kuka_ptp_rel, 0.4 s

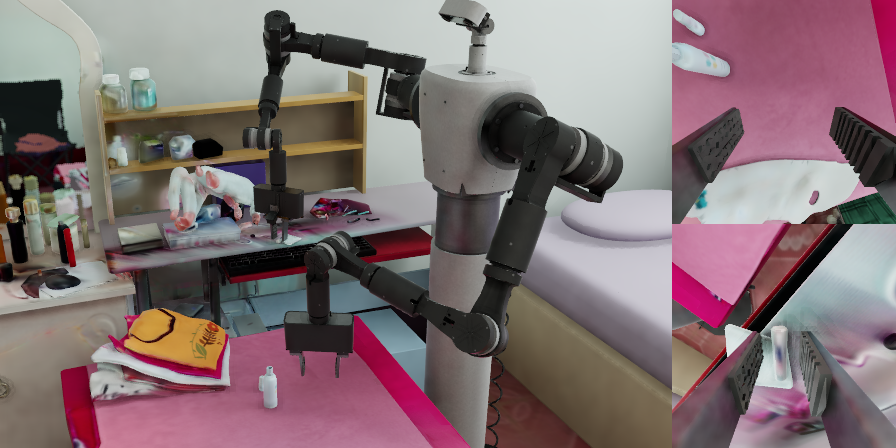R joints 10 60 -38 -99 95 57 20, 399 -361 237, 0 -1 -100, 70 -71 1, 28. L joints -116 -78 143 -98 -37 99 57, 477 225 141, -7 -16 -99, -91 42 0, 70. Camera 948 1613 1017, -32 -88 -34, -94 34 0

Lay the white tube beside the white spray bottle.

R: PTP_REL {A1 -0.54, A2 0.21, A3 -0.01, A4 0.33, A5 -0.31, A6 -0.37, A7 0.00}
R: GRIP(2.4)
L: GRIP(69.7)
